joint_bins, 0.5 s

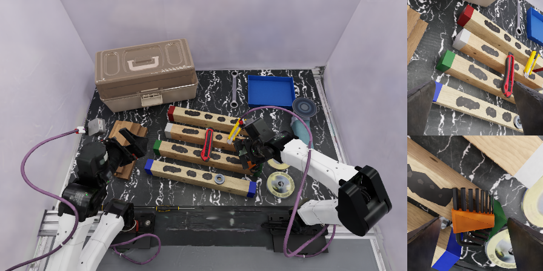R joints 36 75 47 -38 5 12, 220 -156 86, 39 17 -91, 40 -92 0, 79. L joints -14 23 43 -41 -5 -36, 198 250 253, 92 -14 -36, 7 -85 52, 91. Camera -179 11 947, 51 2 -86, 1 -100 -2

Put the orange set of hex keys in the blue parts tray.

128 128 128 128 127 128 107 128 128 128 128 128 128 255
